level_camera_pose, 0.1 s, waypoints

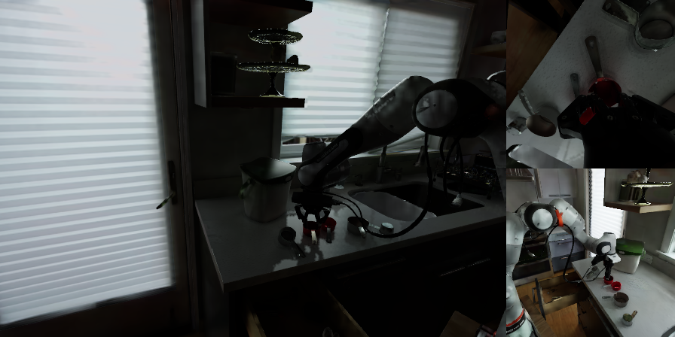R 247 504 877, 7 100 1, -91 6 41, 41. Camera 537, 1 29 96, 100 -2 0
R562626469507600501409506541041

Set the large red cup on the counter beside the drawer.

R561627471505600503409503541057
